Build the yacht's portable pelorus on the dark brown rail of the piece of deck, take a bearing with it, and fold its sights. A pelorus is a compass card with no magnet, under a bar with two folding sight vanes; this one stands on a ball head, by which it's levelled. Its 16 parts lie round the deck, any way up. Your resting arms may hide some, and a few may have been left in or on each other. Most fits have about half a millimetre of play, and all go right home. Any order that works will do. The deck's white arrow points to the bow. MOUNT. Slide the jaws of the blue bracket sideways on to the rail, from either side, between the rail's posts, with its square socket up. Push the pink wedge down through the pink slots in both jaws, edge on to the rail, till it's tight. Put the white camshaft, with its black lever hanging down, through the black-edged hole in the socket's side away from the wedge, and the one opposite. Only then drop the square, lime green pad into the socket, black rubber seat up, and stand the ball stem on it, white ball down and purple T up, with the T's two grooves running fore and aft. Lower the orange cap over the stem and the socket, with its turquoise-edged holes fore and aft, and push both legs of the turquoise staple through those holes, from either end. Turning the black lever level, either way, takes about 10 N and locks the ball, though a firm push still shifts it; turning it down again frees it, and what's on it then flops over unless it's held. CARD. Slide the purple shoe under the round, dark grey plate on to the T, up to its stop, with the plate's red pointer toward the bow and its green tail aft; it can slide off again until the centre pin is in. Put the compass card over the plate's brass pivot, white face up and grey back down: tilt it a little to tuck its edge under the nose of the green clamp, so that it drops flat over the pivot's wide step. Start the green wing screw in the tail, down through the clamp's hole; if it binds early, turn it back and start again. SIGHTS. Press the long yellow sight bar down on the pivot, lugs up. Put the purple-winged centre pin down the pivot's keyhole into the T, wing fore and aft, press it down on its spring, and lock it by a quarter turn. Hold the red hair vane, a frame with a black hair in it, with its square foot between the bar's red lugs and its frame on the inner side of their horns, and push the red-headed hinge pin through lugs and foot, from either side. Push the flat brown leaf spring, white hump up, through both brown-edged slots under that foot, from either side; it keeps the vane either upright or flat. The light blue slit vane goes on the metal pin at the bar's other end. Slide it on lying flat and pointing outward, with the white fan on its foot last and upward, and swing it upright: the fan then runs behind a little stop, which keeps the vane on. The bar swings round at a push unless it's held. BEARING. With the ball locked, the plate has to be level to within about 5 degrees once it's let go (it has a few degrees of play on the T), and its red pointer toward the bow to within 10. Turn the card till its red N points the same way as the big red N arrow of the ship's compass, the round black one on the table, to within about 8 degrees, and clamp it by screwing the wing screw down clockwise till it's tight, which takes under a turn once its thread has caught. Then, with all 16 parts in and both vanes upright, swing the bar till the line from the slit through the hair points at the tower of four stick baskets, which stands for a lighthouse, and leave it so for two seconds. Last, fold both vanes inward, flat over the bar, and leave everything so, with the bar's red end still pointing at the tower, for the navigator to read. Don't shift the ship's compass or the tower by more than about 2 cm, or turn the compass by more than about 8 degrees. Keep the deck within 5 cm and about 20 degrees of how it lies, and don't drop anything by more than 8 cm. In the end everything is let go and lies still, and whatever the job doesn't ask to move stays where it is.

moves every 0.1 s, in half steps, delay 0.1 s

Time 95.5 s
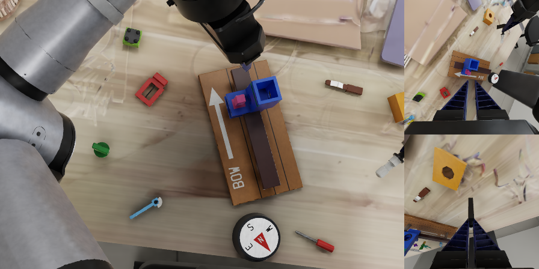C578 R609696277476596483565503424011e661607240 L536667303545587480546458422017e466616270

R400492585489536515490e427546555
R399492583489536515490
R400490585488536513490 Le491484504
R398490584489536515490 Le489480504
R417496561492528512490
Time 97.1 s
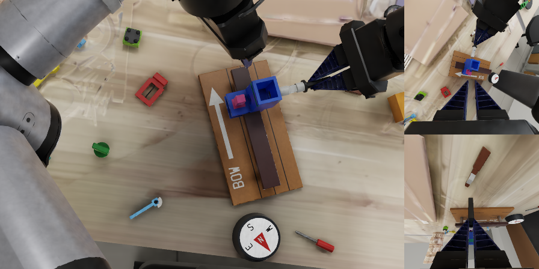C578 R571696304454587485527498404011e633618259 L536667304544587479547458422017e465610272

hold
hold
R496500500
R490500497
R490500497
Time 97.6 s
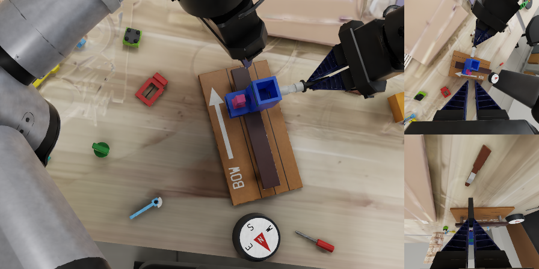C578 R570696304454587485526498404011e633619259 L536667304544587479547458422017e465610272

R490500496
R490500496501500502490
R491500495
R497502497
hold
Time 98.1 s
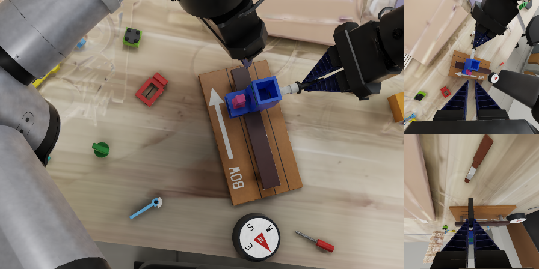C578 R568696303453587485526498404011e633619259 L536667304544587479547458422017e465610272

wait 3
R497500499
R495500498
R493500498
R492500497
R490500496
R488500496
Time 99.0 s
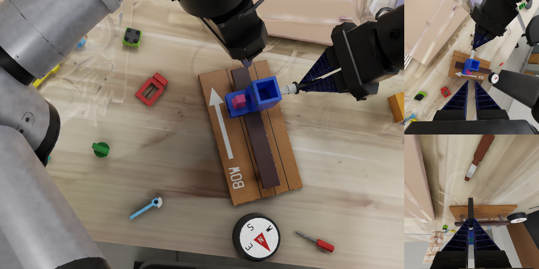C578 R567696303453587485526498403011e632619259 L536667304544587479547458422017e465610272

R485500495
R490500496
R488500496
R488500496
R486500497
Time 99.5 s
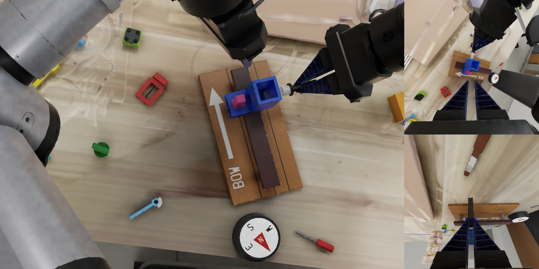C578 R564696302453587486526498403011e632620259 L536667304544587479547458422017e465610272

R490500497
R490498496
R490498496
R488500496
R490502496
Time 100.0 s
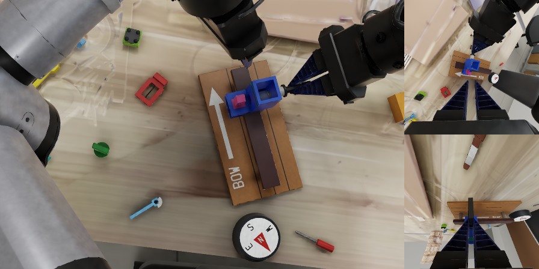C578 R562696301453587486526498403011e631620259 L536667304544587479547458422017e465610272

R490500497
R490500497
R490500497
R492500497
R490498497
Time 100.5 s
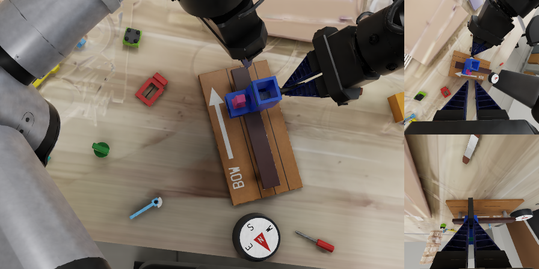C578 R559696301453587485526498403011e630621259 L536667304544587479547458422017e465610272

R488498496
R490500497
R493500498
R495500498
R495500498
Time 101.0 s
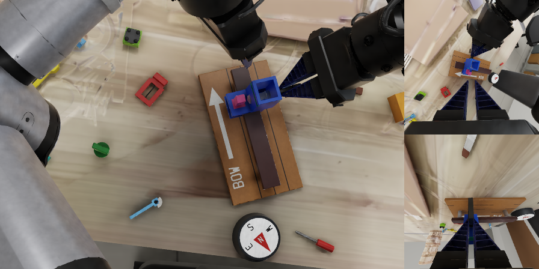C578 R558696300453587485526498404011e629621259 L536667304544587479547458422017e465610272

R495500498
R496500500
R497498499
hold
hold
R500500500
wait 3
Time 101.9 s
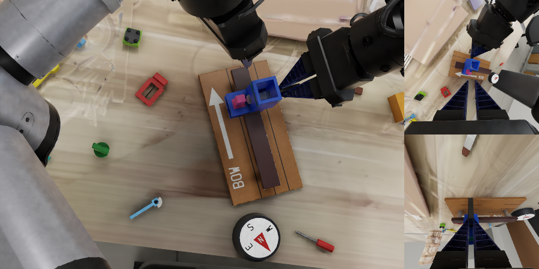C578 R557696300453587486526498404011e629621259 L536667304544587479547458422017e465610272

R500500500500500500514
R500500500500500500508
R500500500500500500505
hold
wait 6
R507482502 L480516510500490506524
